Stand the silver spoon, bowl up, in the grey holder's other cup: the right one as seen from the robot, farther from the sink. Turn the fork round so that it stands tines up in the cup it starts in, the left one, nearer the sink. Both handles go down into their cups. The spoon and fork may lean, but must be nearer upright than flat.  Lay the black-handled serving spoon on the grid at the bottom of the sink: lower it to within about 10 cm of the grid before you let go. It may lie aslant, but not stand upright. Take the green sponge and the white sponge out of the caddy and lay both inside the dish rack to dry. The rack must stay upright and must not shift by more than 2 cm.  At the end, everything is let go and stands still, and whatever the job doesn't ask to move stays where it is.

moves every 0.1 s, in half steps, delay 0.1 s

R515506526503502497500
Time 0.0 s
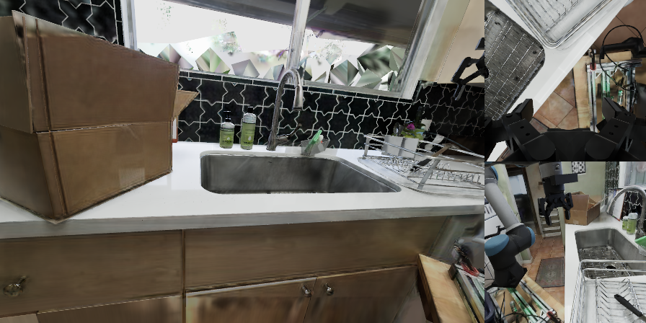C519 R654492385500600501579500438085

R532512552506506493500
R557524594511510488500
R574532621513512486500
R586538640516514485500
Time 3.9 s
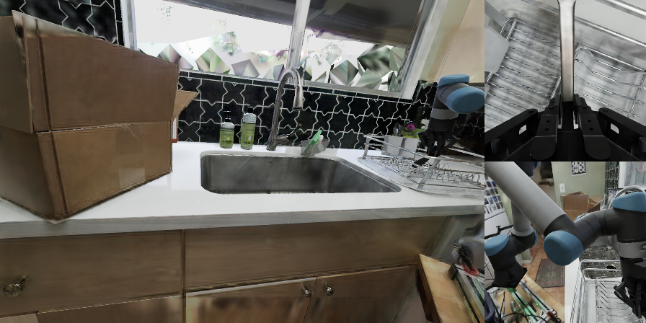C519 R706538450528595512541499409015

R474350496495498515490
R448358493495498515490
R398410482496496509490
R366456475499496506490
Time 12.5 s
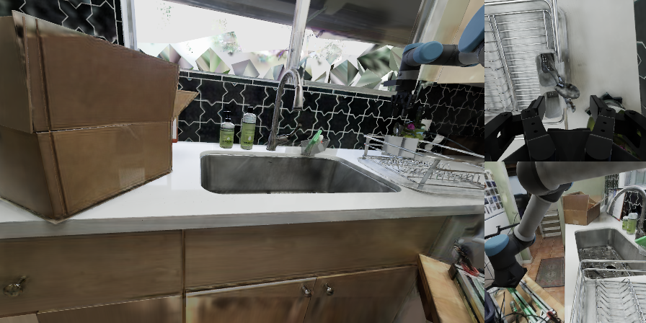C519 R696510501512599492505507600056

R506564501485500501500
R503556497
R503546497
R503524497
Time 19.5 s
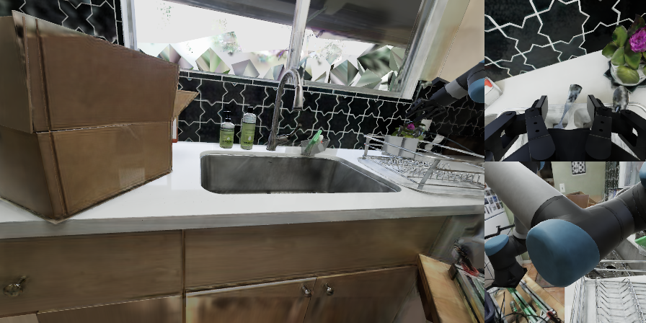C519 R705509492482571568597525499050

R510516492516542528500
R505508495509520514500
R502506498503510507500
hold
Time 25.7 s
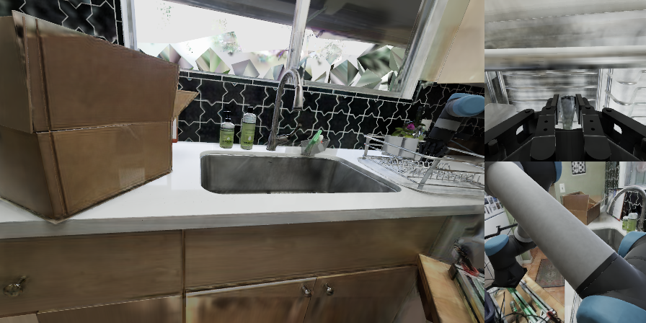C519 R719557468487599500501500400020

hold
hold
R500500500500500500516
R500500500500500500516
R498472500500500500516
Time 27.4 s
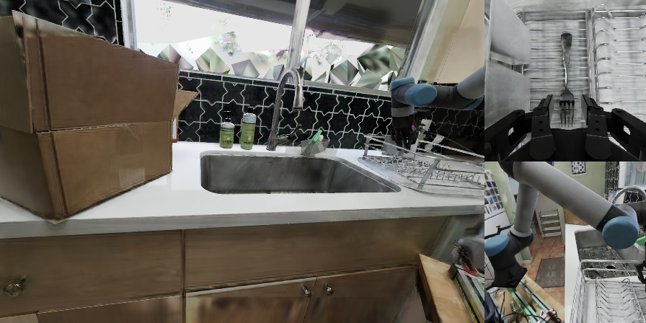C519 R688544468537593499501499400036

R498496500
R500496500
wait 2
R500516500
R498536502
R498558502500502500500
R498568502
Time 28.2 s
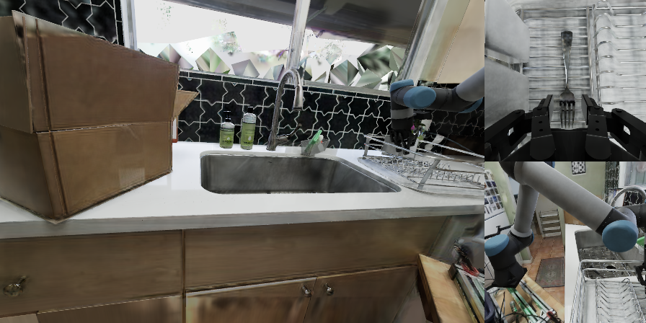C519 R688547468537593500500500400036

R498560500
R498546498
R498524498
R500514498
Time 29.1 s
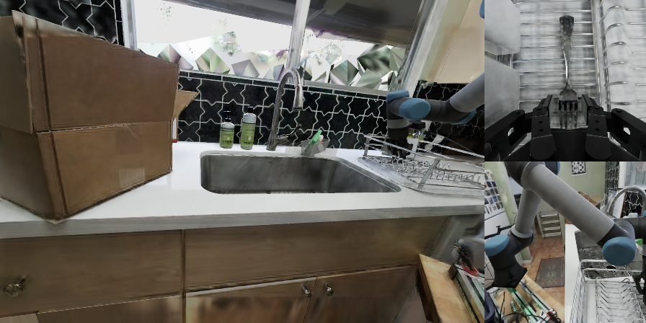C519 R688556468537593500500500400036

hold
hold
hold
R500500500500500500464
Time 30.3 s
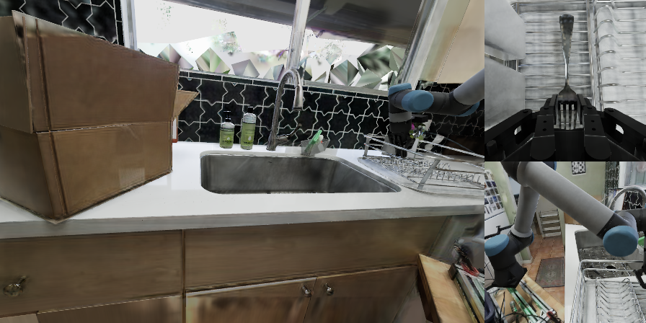C519 R688546468537593499500499400024

R502342521526532520490
R503368531538550531490
R503394535545558536490
R502416539550564542490
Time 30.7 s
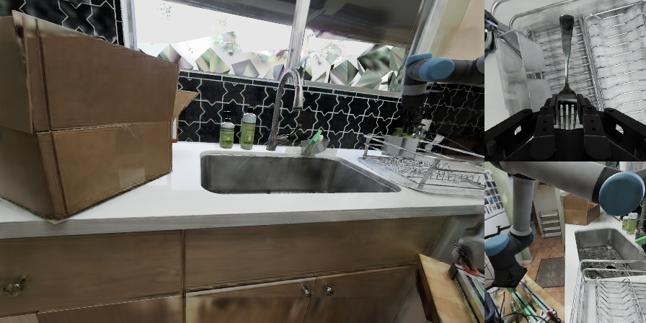C519 R688520472523597510471517406024

R504416540550564542490
R504420540548564541490
R504420540548564541490
R504426540548564541490
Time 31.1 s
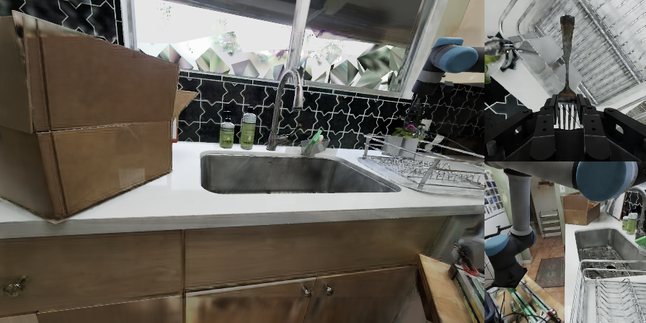C519 R688508479507595531436529429024

R505430542550564542490
R508442547549564539490
R511450552548564541490
R515466554547562539490
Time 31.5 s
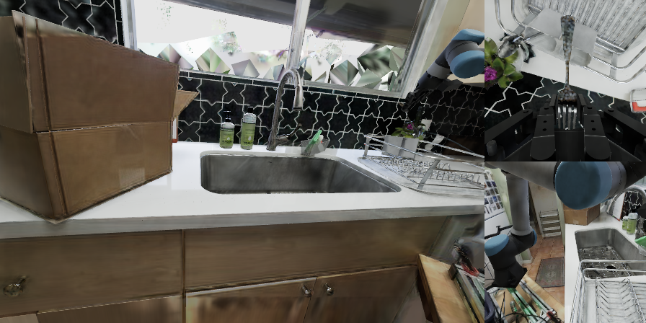C519 R690496489503580560405522476024

R514478556546560541490
R513488546536548530490
R509492535525536524490
R503498515512518511490
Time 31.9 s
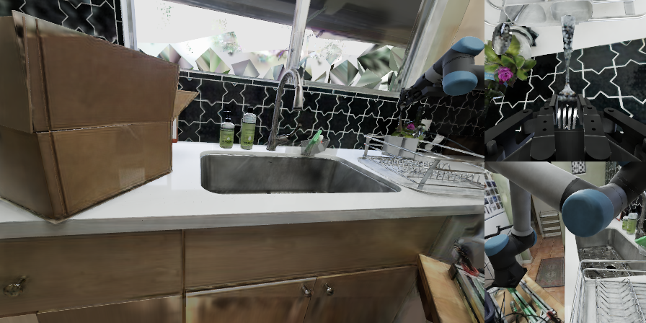C519 R692493498511564576401503511024

R501500506505506505490
hold
hold
hold
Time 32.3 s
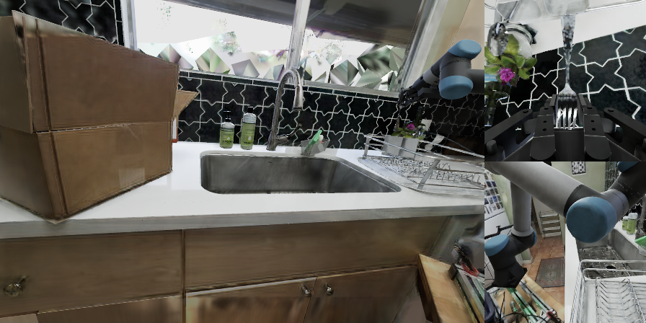C519 R692493498511563577401501514024

hold
R502526498
R505554497
R501580494496500499490
R498586491494498499490
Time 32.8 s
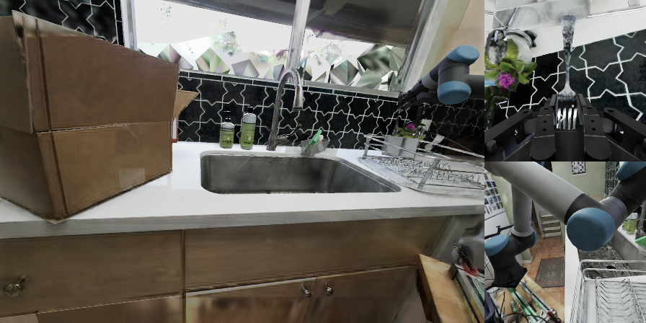C519 R693501498511563577401501514024

R494588489492498498490
R494586489492498498490
R494578489492498498490
R494572490494498499490
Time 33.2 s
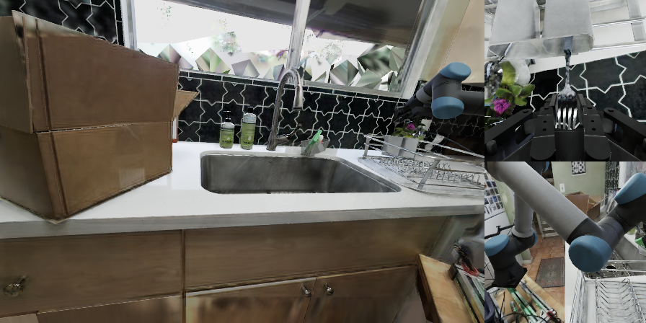C519 R692516496511567574401502513024

R495542495
R498518498
hold
hold
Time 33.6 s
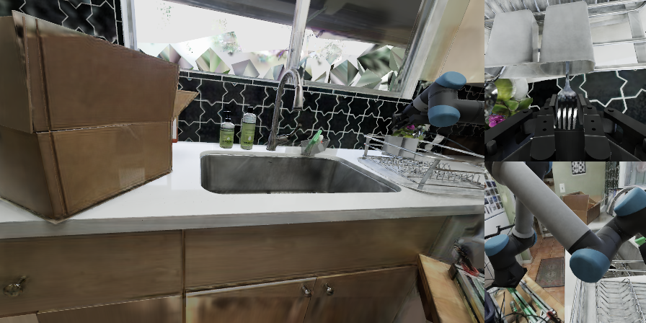C519 R692522495511567573401503512024

R498500500498500500518
R498500500498500500518
R496482481500500500518
R496462462502498500512
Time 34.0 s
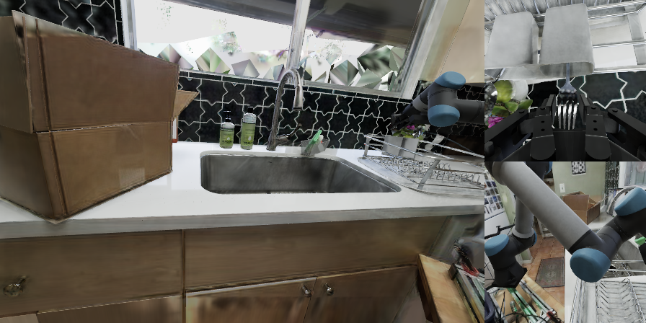C519 R691522495511568572401503512041

R457456446501502504500
R421464442500504508500
R375488454499508512500
R361508470501508516500
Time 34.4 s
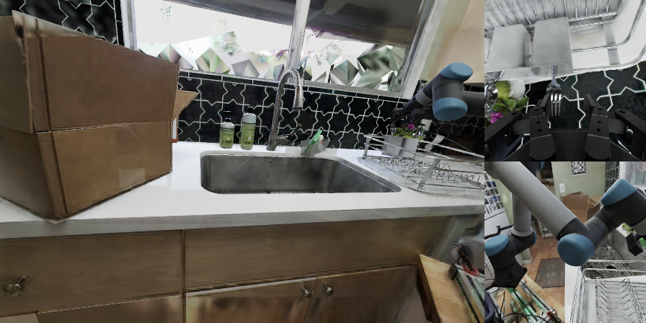C519 R682516486510568573401499514042

R348522483500510518500
R349524481502510519500
R347524481501510516500
R349528479501510516500
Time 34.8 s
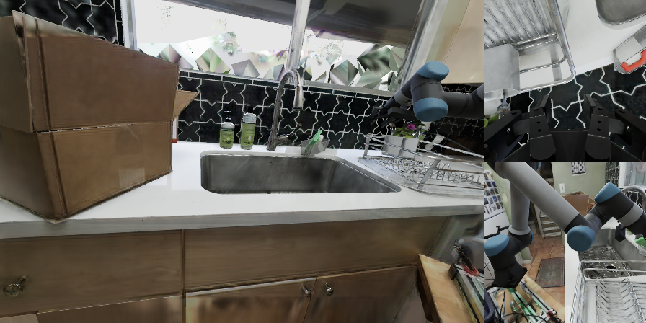C519 R655520482506569572403488520042

R349528481500510518500
R349530479500510518500
R349530481500510518500
R349530481500510518500
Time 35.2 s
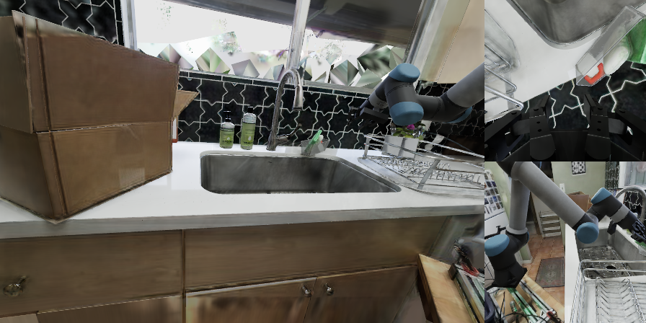C519 R627524478503569572406477525042

R354528483501510516500
R360526484499510516500
R390520488499508512500
R416516492500506510500
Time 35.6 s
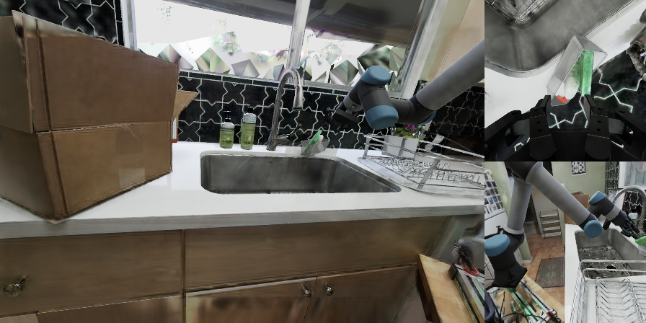C519 R601529475500569572411467531042

R458510495
R482504498
hold
hold
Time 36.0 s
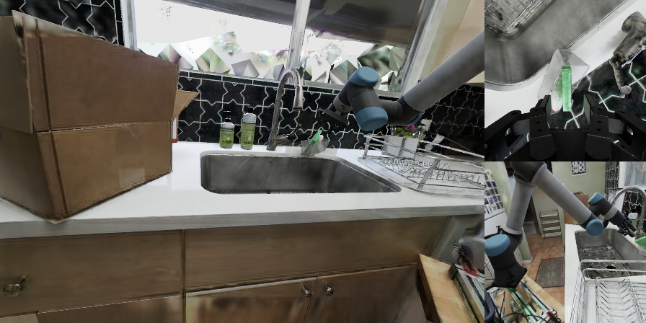C519 R593531474499569572412465533042

R501516516
R501532533
R502548549
R501552553
R502548549
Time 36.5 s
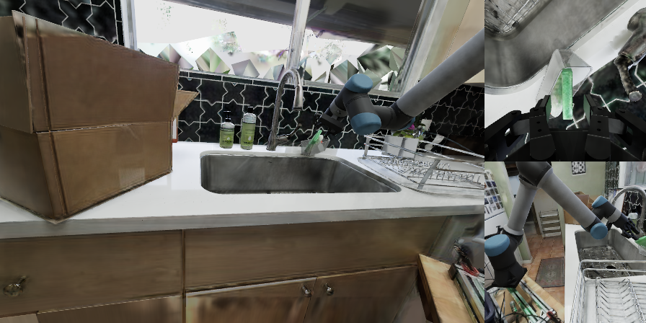C519 R593538482499569572412465533042

R501538541
R501520523
R502508511
hold
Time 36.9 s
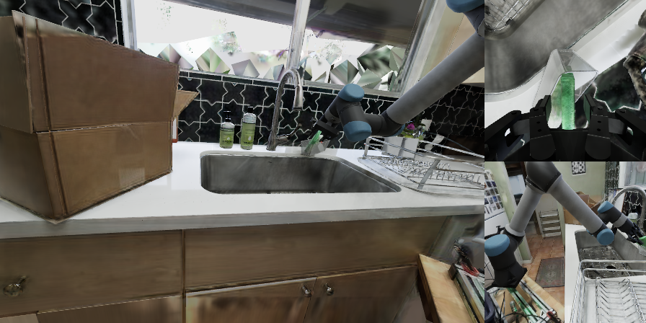C519 R593543486499569572412465533042

hold
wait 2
R500500500500500502460
R500500500500500502460
R500500500500500500460
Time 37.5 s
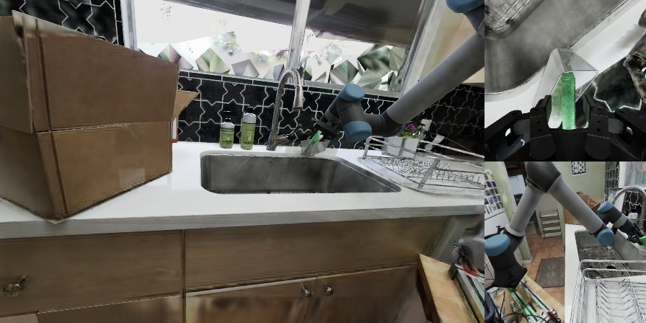C519 R593543487499569572413464533027

R500500498500500500473
R503478484500500500487
R504458470500500500494
R511428451500500500494
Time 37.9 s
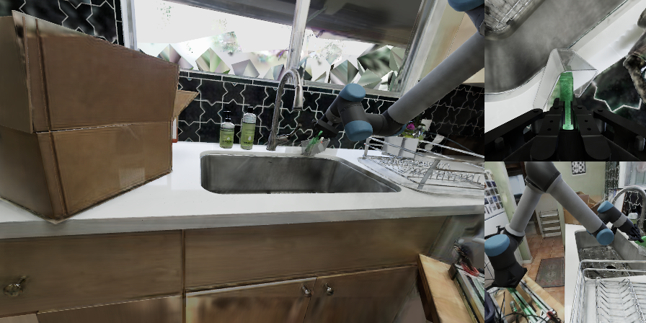C519 R594540484499569572413464533006

R513414441500500500494
R516402434
R520400435498500498494
R559412447484500480494
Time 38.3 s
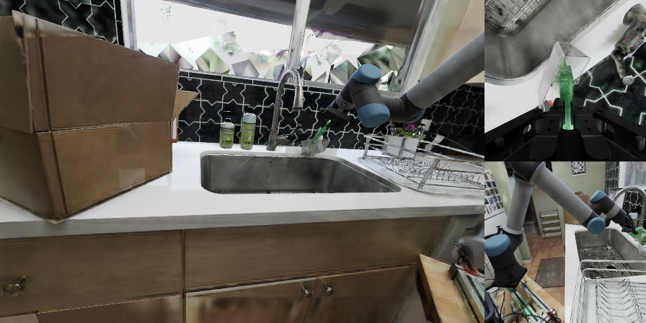C519 R596526475499569572413464533006

R594424461469498463494
R635446482455498445494
R647456493450498438494
R657464502445498435494
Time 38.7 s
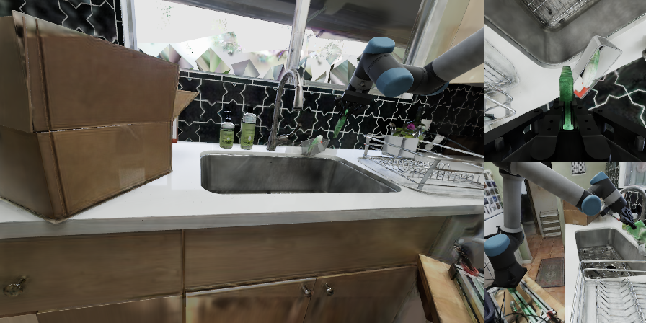C519 R614515469517581556407494536006

R657462502445498435494
R657466502445498435494
R657470502447498435494
R657482502448498439494
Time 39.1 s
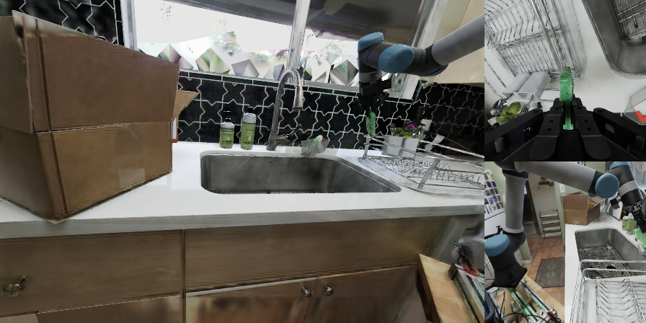C519 R646508469556580523418550526006

R657492502451498442494
R653516503459498452494
R651532502464498457494
R643558500474500470494
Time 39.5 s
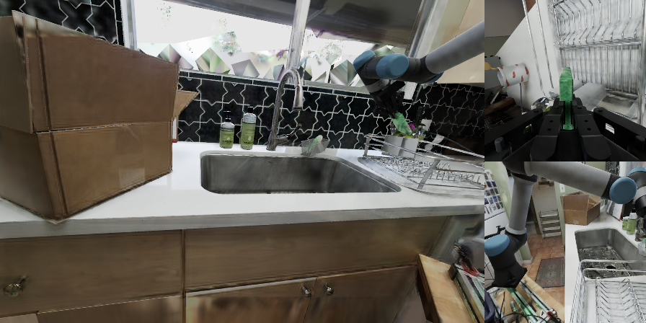C519 R674509470579561505438578507006

R637572499480500477494
R621588500490500490494
R611594500493500494494
R582580497
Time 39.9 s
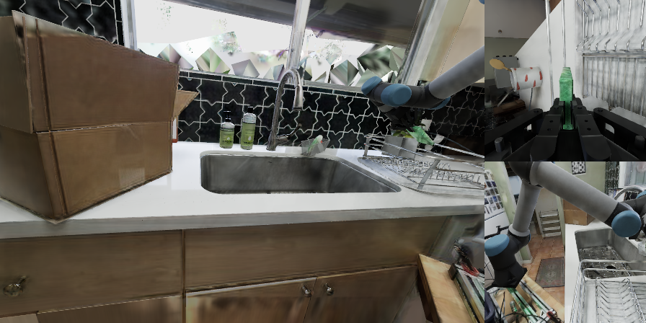C519 R698524470585553500447585500006

R560564497
R527532498
R511516498
R500502498
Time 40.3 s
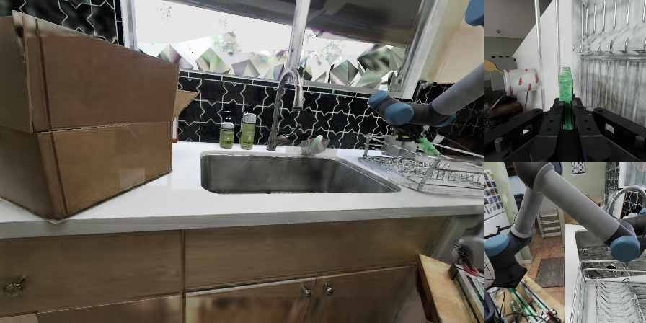C519 R705531470585553499447585500006

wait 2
R502520498
R507536497
R509552498500502500494
R511554498
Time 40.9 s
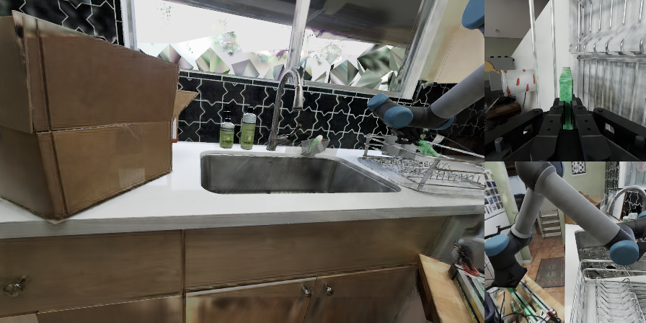C519 R706535470585553499447585499006

R510554500
R510550500502502500494
R506530499
R502514498
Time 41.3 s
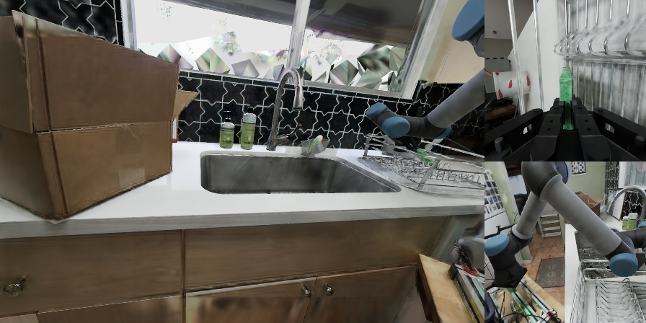C519 R707544470585553498447585501006

hold
hold
R500500500500500500540
R500500500500500500540
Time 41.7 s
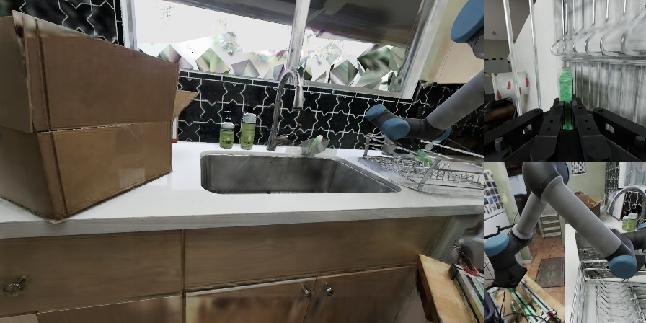C519 R708545470585553498447585501006

R498500500500500500540
R498500500500500500529
R476508499500500510518
R453514500499500522507
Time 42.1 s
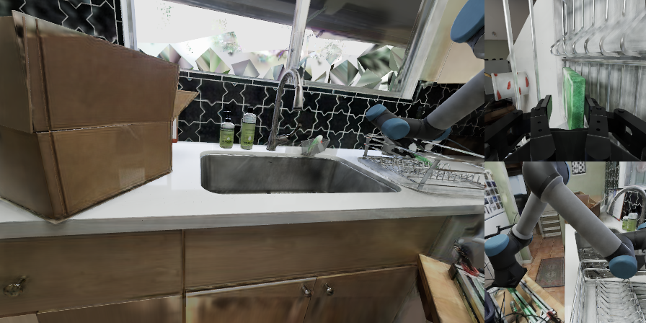C519 R707546469584554498446584501043

R431518499501500535500
R424516502502500537500
R426460502505504532500
R434406504509508524500
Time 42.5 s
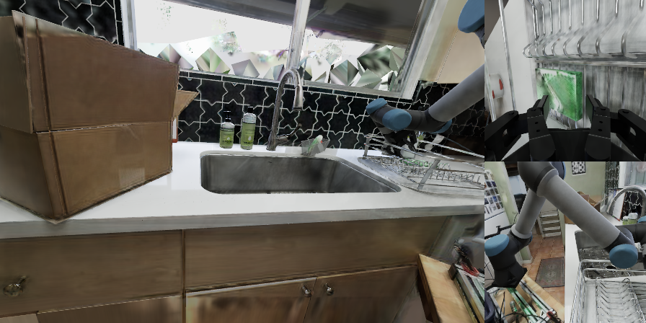C519 R694549469570571497429570501046

R439354505515514518500
R439346507517514516500
R410366517523518527500
R381394527526520540500
